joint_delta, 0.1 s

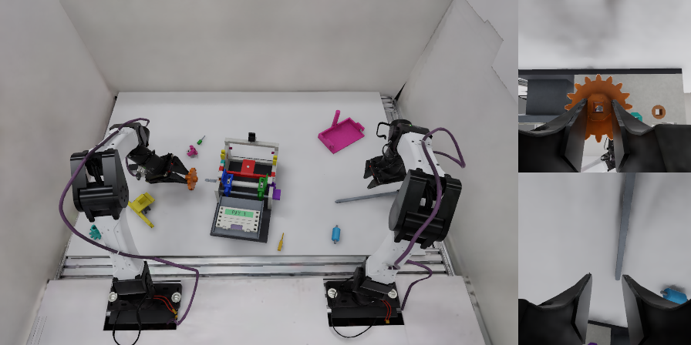R joints -16 101 77 -60 3 65, 324 -373 90, 9 -8 -99, -98 -17 -7, 30. L joints 5 119 86 -65 31 -74, 355 222 68, -8 -53 -85, 99 -15 0, 26. Camera -170 -14 946, 53 -1 -85, -1 -100 0

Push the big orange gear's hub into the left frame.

R492500507467507512499 L500500500500500500474
